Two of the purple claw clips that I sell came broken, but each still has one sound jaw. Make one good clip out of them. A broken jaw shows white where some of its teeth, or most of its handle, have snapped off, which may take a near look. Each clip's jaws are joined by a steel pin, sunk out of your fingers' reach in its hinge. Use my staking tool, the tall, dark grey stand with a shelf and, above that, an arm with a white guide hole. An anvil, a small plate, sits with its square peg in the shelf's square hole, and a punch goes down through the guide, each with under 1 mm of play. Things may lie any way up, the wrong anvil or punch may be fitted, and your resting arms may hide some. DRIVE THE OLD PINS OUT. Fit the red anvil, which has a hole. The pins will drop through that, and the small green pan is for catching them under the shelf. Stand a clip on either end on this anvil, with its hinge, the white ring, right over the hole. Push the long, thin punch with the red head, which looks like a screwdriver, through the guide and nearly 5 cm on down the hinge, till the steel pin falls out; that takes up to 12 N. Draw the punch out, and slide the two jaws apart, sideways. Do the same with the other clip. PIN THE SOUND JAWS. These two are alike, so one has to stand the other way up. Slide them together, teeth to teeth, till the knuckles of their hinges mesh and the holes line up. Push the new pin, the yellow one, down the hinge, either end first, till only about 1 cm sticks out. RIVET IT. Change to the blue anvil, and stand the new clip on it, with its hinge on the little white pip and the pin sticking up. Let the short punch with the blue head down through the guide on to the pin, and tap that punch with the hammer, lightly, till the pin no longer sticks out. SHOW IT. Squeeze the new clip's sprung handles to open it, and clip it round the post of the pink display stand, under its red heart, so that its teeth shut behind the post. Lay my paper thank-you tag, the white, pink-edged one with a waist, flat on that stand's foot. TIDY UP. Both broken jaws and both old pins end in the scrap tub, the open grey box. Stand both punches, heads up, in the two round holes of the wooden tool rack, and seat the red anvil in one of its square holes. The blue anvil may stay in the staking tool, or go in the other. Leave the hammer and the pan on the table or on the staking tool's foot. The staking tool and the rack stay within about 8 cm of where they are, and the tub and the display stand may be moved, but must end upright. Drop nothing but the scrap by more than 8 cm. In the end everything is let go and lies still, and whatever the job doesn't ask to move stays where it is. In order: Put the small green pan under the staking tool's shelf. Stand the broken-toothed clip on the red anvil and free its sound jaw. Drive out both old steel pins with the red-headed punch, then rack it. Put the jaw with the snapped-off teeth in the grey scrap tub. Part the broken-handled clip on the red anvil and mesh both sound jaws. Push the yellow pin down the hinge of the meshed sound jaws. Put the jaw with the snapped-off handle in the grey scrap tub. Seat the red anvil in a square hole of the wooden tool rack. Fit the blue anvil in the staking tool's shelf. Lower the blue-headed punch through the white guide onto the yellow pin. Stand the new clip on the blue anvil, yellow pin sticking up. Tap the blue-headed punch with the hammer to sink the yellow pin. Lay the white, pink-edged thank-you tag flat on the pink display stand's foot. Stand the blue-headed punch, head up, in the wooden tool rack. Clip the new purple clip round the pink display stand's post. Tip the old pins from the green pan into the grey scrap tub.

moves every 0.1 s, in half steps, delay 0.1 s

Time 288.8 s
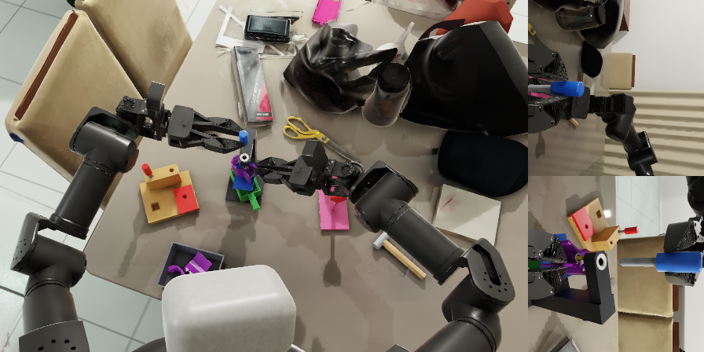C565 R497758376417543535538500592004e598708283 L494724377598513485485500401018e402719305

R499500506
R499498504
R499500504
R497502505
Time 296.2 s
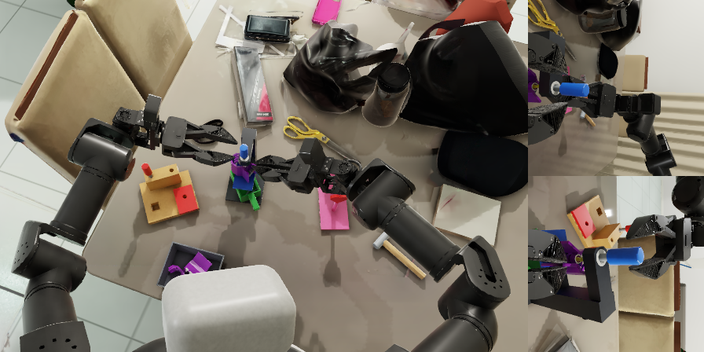C565 R497759378417544535539499592003e596709285 L488738378597522486486498401035e401719304

L488472501508502537500
L490474500508502535500
L488476501508502535500
L488476501507502537500
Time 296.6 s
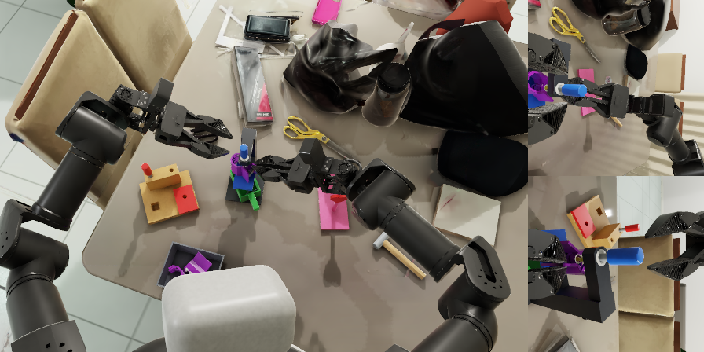C565 R497759378417544535539499592003e596709285 L485733379587548487486499401035e396710308

L488474501507502537500
L496482499505502521500
L502492500503500505500
L500504498
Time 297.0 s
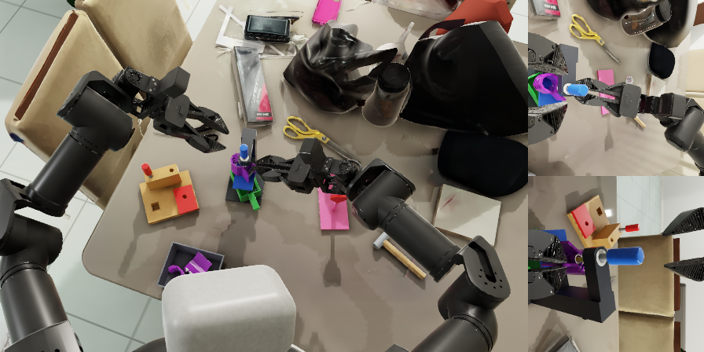C565 R497759378417544535539499592003e596709285 L483729379576564489486500401035e396701311

hold
hold
hold
R502500498500500500514
R502500498500500500509
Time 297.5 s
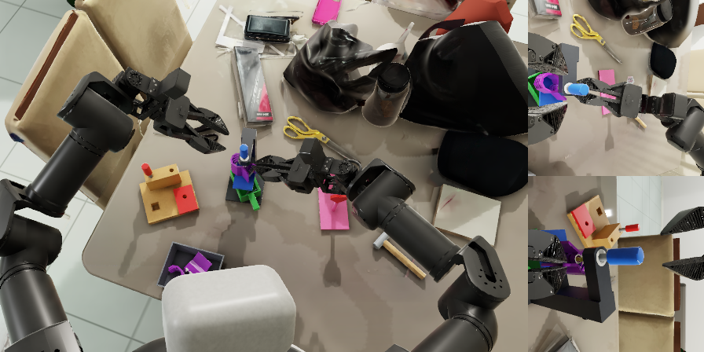C565 R497760378417544535539499592004e596709285 L483730379576564489486500401035e396701311

R500498500500500500507
R496492501
R498492500
R498494500
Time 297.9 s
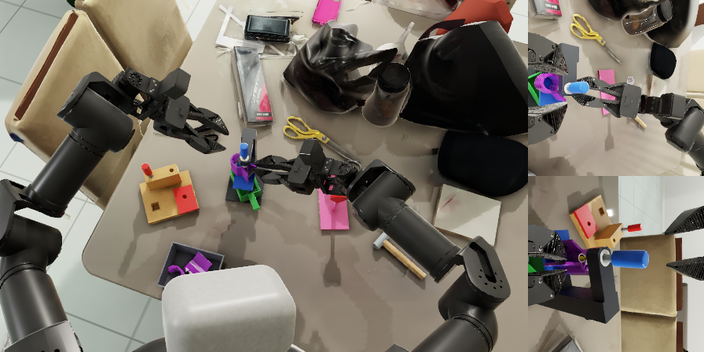C565 R497760378418545535539499592011e596709285 L483730379576564489486500401035e396701311

R498494502
R510490498
R519486494
R525484492
